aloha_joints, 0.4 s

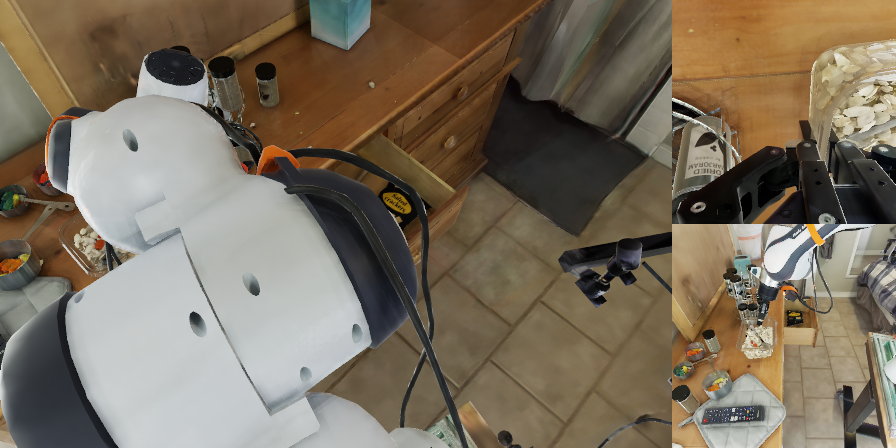R joints 18 12 -21 -124 32 146 -39, 618 9 80, 25 23 -94, -24 96 17, 11. Camera 24 20 793, 46 -29 -84, -52 -85 0
[0.318, 0.210, -0.360, -2.161, 0.565, 2.546, -0.673, 0.12]

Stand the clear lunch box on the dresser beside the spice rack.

[0.306, 0.299, -0.340, -2.113, 0.636, 2.599, -0.726, 0.00]
